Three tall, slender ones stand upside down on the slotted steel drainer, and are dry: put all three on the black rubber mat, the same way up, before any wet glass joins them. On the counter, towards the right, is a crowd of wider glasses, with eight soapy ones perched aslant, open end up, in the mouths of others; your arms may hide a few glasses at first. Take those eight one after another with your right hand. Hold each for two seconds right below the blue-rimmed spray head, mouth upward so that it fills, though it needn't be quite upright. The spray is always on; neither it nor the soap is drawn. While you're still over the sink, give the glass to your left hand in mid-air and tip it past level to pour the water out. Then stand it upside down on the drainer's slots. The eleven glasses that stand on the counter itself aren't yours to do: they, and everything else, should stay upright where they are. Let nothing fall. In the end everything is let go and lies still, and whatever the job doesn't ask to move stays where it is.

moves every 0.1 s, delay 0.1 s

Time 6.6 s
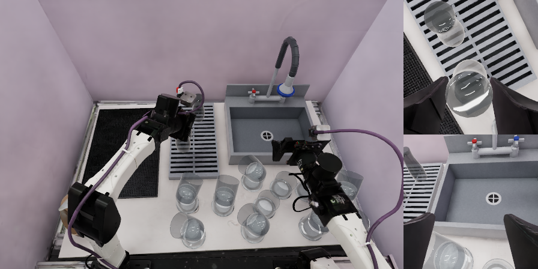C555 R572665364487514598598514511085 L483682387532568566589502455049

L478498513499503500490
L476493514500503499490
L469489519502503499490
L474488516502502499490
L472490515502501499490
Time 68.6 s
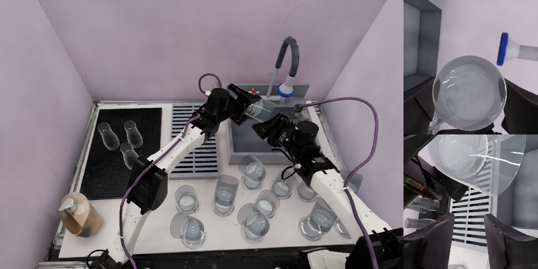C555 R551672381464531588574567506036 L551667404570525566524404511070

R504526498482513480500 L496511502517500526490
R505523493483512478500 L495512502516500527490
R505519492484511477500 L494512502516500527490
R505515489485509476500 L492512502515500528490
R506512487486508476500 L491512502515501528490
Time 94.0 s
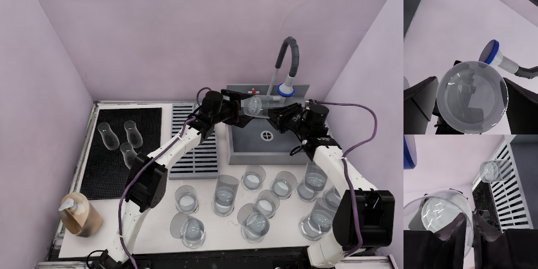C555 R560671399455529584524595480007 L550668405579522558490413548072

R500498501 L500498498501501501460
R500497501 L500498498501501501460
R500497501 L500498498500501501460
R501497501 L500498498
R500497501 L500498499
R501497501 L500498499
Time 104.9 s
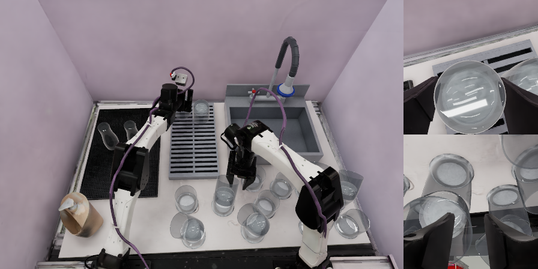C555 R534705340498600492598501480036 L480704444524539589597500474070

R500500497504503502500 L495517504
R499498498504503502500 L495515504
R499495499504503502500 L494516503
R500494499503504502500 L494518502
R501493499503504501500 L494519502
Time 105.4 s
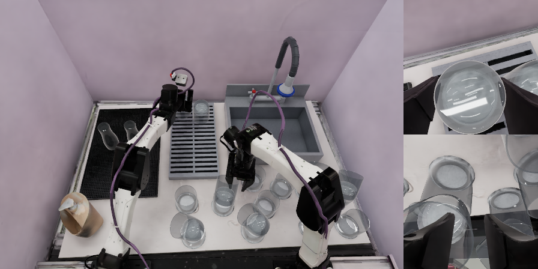C555 R534707339497600493598501480036 L481704445524538589597500474070

R501493498503504501500 L494519501497499499490
R501493498503503501500 L494519501
R501494498502503501500 L495519501
R501496499 L496515500
L499509500
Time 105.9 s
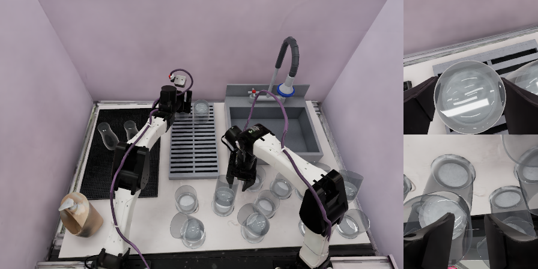C555 R534705339496600496597503478036 L479708445523539589597499475070

R501503500
R500503500 L502500499
L502500499
L502500499
L502500499
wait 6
R500501500500499500464 L501500499500500500517
R500501500500499500464 L501500499500500500517
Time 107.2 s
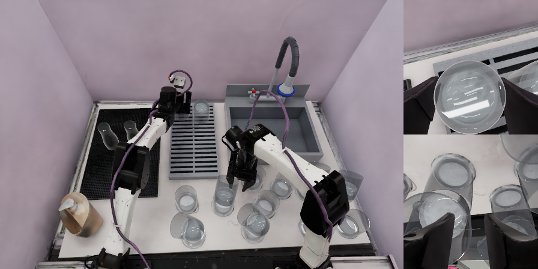C555 R534705339496600496597503477030 L479709446523539589597499476070

R500501500500499500478 L500500499500500500516
R502502500500499499495 L499502498
R502502500500499499495 L499504498
R502502500500499499495 L499504497
R503502500 L499504498
R503502499 L498504498
R503502499 L498504498
R502496499501499500495 L498496498
R500490500502499502495 L499488498500500501500
R500474499506499505495 L498468494502500500500
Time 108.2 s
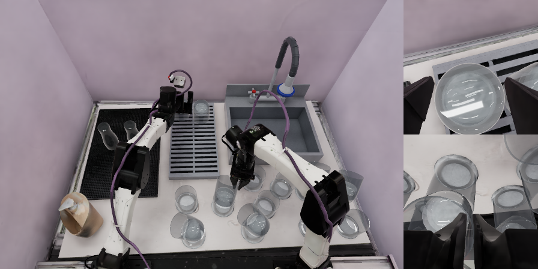C555 R533705339495600496597504476007 L479708446523538589597498475085

R499458499510499508495 L497446491503500500500
R501441496512499509495 L497427485503500498500
R503427494513499510495 L497413480503500497500
R502436493510499509495 L498427484504500497500
R512443498510501508495 L507438485502499491500
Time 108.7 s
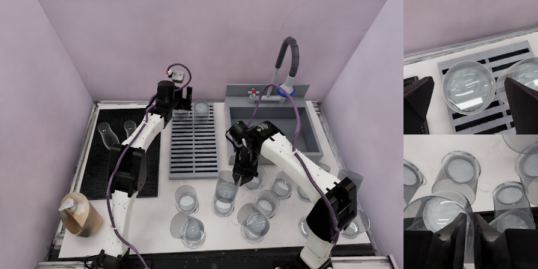C555 R534695340491599505597510477006 L478695442523539589597498476085

R523451503509502507495 L515454485500500486500
R532457511512504507495 L521471485496500482500
R538458518516506509495 L525477485496501480500
R538461520519506509495 L527476485496501480500
R538465517520505508495 L527475485497501480500
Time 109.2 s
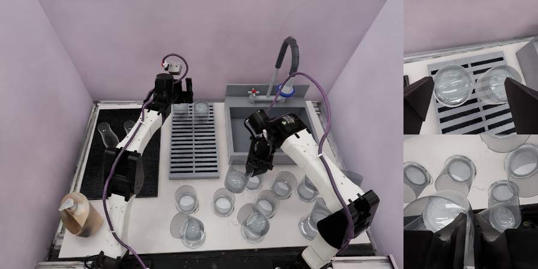C555 R543683343487598515594517471006 L482685438528537589596482478085

R538472517520505507495 L526476485497501480500
R539475518520505506495 L525478485496500480500
R526478515517503505495 L518478489498500484500
R525476514519503504495 L518476490499500484500
R527475513520503503495 L519475489498501483500
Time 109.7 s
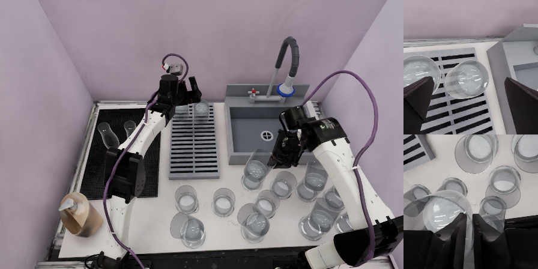C555 R560677348487594531590525464006 L491684434534537586590462480085

R535475512522505503495 L522473487498501482500
R543471514524508502495 L526471485498501480500
R542469514525508500495 L527471483497501479500
R536470515524506499495 L526470485498501480500
R531474527524506498495 L525470486497501479500
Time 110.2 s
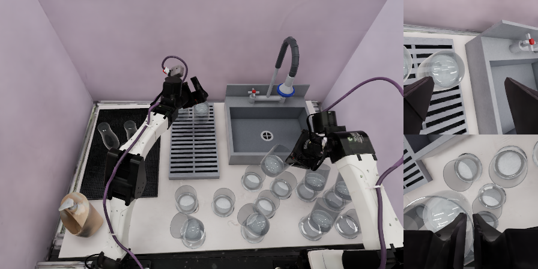C555 R575674349492588547585530457006 L498683430541537583582444485085

R528478538523507498495 L525471486496501478500
R521480539521506498495 L520473488497501481500
R515483547520505498495 L520475489497502482500
R510487554518505498495 L519476491497502483500
R507491561516505498495 L519476491497502482500
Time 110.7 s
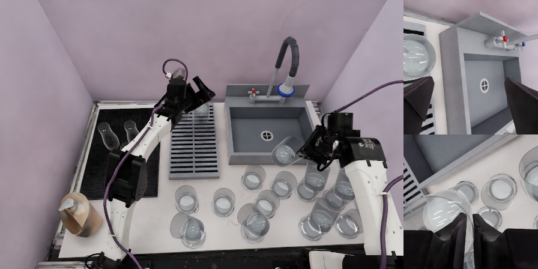C555 R584672356500581559582534454006 L506680426548535580568428491085

R506490551515504499495 L515478493498502486500
R505486552516505500495 L516481492498502486500
R504480554519506500495 L516481492497502486500
R504481561520506500495 L518483492496502485500
R502479553519505500495 L515484493497502488500
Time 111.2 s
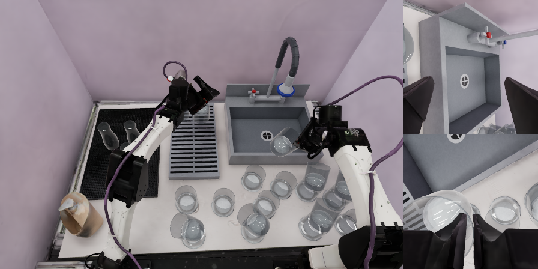C555 R586680370505580560581532451006 L511678424554533578556417496085

R500479554519505500495 L516485493496502487500
R499477556520505500495 L516487492495502486500
R499479561521505501495 L517488492494502485500
R500484565521506501495 L519490491493502484500
R500486564521506501495 L520491491492502484500
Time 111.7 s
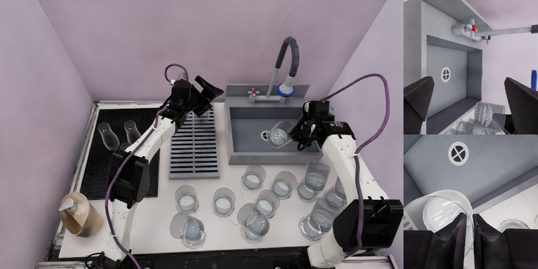C555 R587688383510578562579532447006 L516676421559531575543410503085

R499484564521506500495 L520491491491503484500
R498481566523507500495 L519492491490503483500
R498479567524507500495 L519494492490503483500
R499477564525507501495 L518496493490503484500
R500469553523506501495 L514499495492502488500
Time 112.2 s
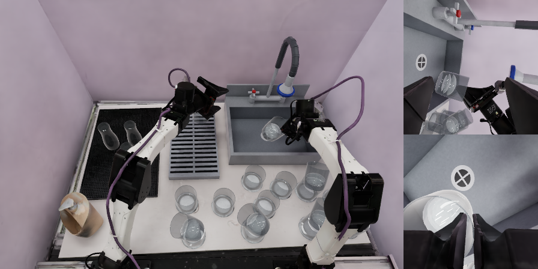C555 R587700398515576564576532444006 L523673418565527571526404513085

R500465547523505501495 L516501493490503487500
R499462545523505501495 L518504492487503485500
R498459540522504501495 L516506494488503487500
R498459535520503502495 L517506493487503487500
R498458529518502502495 L517507494487503487500
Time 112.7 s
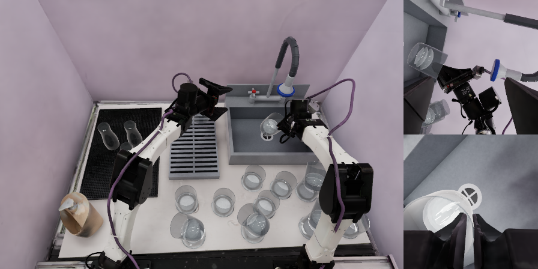C555 R588704405519572567574535443006 L527670415571525566511404524085

R498456527518501502495 L516509495487503487500
R498456526517501501495 L515511495487503488500
R498456526517501501495 L514513496488503490500
R498459524516501501495 L513513496488503491500
R499469518513501501495 L512512497489503491500
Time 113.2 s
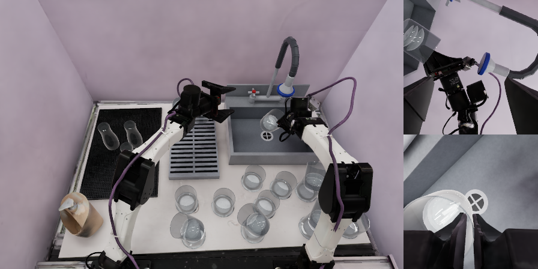C555 R587700409519567571574539444006 L532669412575523562498407537085

R499482510508500501495 L511512497490503492500
R499490504504500501495 L511512497491503493500
R500493501 L508513499493502495500
R500494500 L507514500495502497500
R500495499 L505514501497502499500
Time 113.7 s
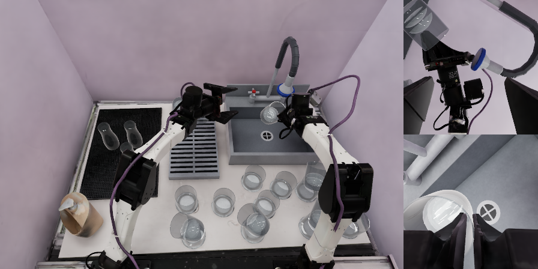C555 R587695413519562576573544447006 L534668411578521558490411545085

R500495499 L505515501
R500495499 L504515502
R500496499 L504514502
R500496499 L504513502
R500496499 L502508501
